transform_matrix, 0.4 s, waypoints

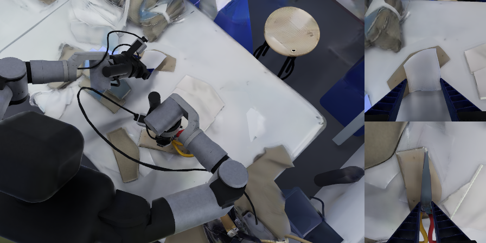R 321 -172 68, -1 10 -99, 100 2 0, 24. L 566 13 57, 61 -28 -74, -41 -91 1, 73. Camera 60 -322 1274, 26 9 -96, 34 -94 0
right matrix: -0.019 1.000 -0.007 0.321 0.994 0.020 0.105 -0.172 0.105 -0.005 -0.994 0.068; gripper: 0.024
left matrix: 0.678 -0.413 0.609 0.566 -0.301 -0.911 -0.282 0.013 0.671 0.008 -0.742 0.057; gripper: 0.073

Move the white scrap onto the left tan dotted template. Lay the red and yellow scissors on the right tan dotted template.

right matrix: -0.153 0.988 -0.020 0.308 0.983 0.154 0.098 -0.145 0.100 -0.005 -0.995 0.038; gripper: 0.000
left matrix: 0.675 -0.414 0.610 0.586 -0.304 -0.910 -0.282 0.023 0.672 0.005 -0.741 0.024; gripper: 0.061
